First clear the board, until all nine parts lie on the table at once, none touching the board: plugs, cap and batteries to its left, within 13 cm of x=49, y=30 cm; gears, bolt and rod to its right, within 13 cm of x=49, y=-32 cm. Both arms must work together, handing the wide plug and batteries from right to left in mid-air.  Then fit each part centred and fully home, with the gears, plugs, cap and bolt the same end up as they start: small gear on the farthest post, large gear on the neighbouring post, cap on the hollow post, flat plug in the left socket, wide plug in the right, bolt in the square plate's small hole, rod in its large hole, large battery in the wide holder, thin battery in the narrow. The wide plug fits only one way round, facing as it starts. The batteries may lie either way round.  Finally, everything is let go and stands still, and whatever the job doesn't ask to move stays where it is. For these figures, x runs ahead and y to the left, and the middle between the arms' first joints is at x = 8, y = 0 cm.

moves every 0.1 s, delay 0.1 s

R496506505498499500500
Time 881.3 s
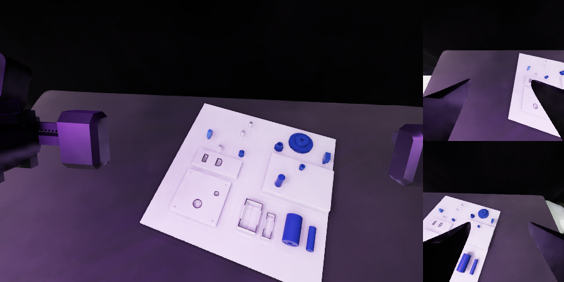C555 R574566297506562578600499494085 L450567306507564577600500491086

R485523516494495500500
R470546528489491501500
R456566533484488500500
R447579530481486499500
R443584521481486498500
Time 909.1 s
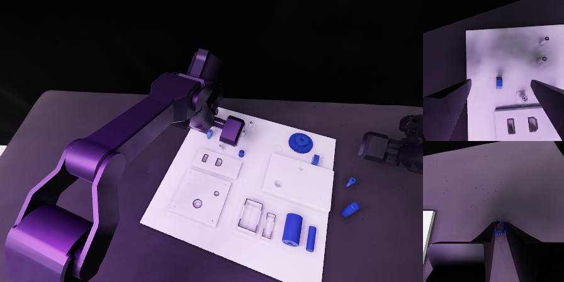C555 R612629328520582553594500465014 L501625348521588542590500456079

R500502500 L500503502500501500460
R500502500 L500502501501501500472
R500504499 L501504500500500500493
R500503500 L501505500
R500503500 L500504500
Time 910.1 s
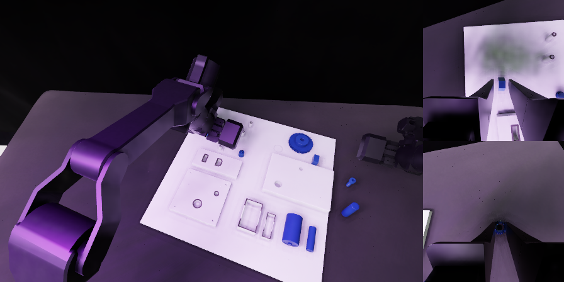C555 R612631328520582553594500465014 L500629349521588542589500455021

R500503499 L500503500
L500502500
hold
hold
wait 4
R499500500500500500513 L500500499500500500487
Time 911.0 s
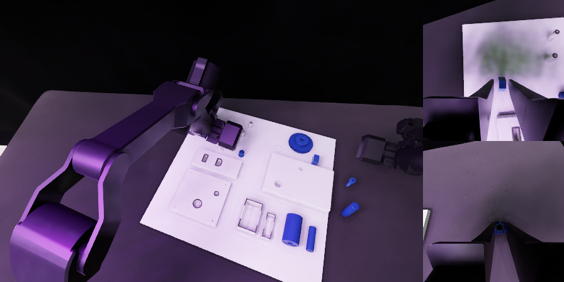C555 R612631328520582553594500465014 L500630349521588542589500455021

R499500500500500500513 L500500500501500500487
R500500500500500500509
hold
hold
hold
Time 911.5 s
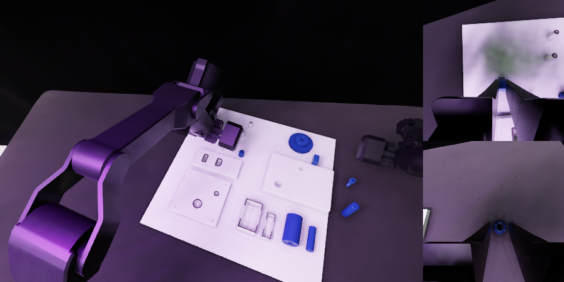C555 R612632328520582553594500465026 L500630349521588542589500455008

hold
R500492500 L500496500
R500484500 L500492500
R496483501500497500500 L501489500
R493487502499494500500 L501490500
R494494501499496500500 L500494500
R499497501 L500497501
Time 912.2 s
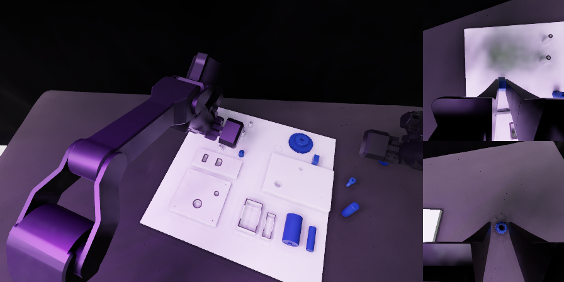C555 R610626328517583553595500469026 L501627349521588542589500455008

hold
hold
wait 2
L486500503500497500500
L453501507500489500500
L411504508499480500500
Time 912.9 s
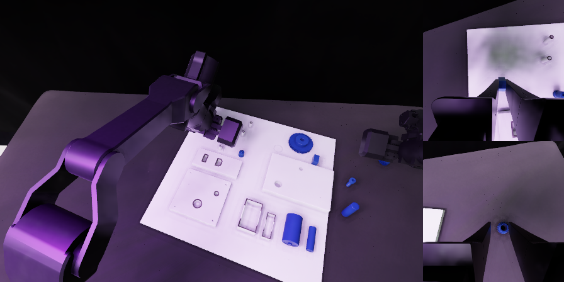C555 R610626328517583553595500470026 L497626349520588542590500457008

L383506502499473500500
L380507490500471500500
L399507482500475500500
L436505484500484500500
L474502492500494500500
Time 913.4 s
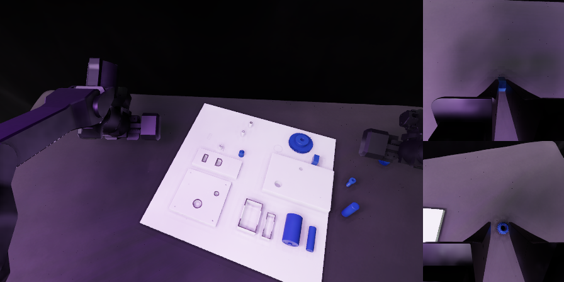C555 R610626328517583554595500470026 L445629348501589546600500499008

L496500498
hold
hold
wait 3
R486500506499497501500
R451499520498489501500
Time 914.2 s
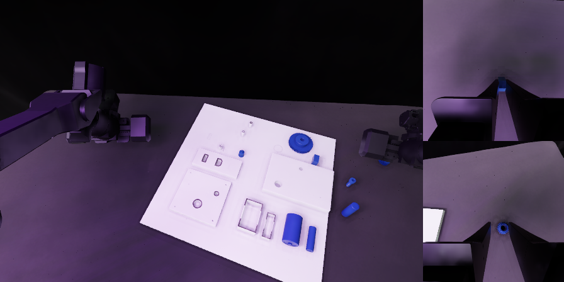C555 R609626329517583553596500470026 L442629347499588547600500502008

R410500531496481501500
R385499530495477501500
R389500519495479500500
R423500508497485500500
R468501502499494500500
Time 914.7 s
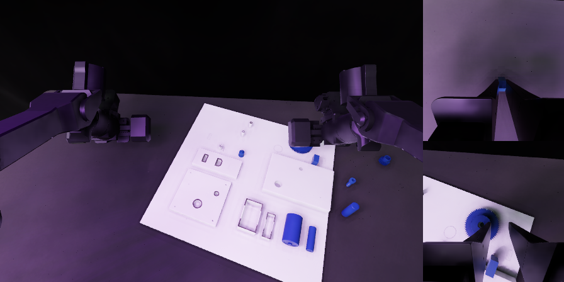C555 R565626341499587550600500502026 L442629347499588547600500502008

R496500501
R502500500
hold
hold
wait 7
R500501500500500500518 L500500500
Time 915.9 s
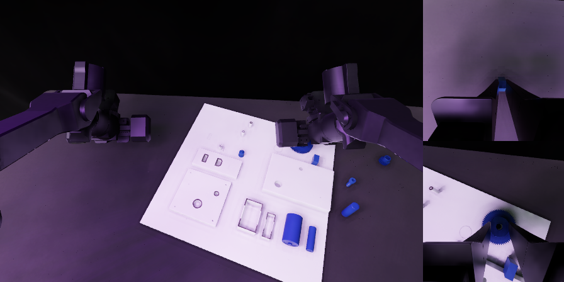C555 R561626341498587550600500504026 L442629347499589547600500502008

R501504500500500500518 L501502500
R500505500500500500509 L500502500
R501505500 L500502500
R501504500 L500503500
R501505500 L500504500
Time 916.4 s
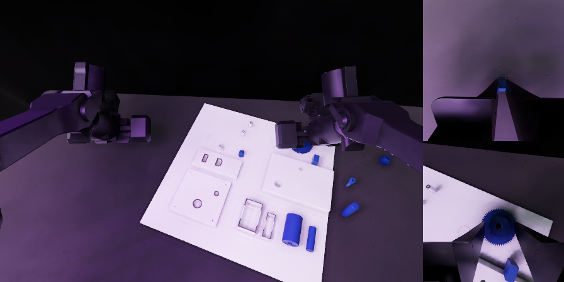C555 R561627341498587550600500504043 L442629347499588547600500502008

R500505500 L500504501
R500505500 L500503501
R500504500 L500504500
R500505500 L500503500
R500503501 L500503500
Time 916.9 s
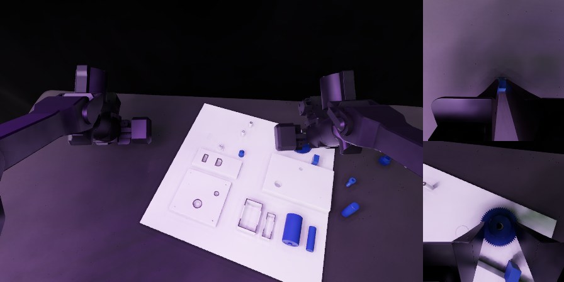C555 R561630341498587550600500504043 L442631347499588547600500502008

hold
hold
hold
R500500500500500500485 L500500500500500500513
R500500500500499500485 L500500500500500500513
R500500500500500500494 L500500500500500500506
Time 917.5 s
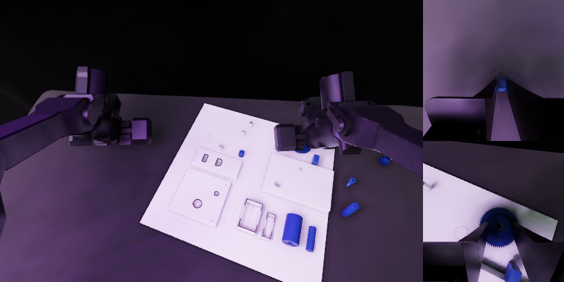C555 R561630341498587550600500504033 L442631347499588547600500502018

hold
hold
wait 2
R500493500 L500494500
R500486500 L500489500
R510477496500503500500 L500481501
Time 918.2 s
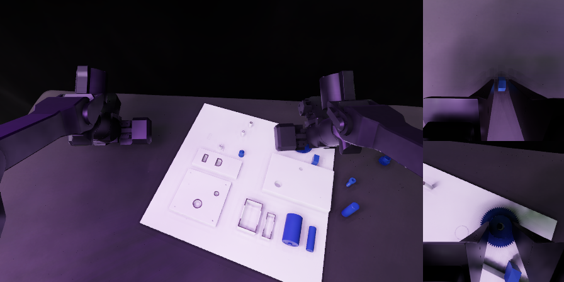C555 R561629341498587549600500504031 L442630347499589546600500502020

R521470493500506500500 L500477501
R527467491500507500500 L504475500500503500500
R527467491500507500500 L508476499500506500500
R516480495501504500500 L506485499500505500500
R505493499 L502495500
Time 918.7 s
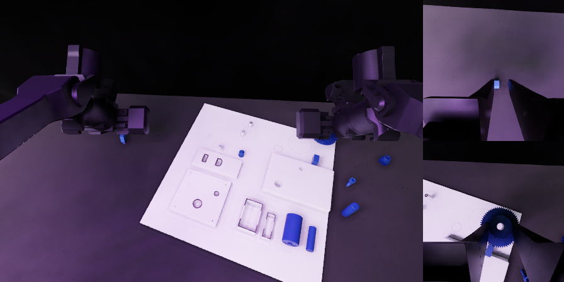C555 R571615338503587549600500495031 L444620347502589546600500497020

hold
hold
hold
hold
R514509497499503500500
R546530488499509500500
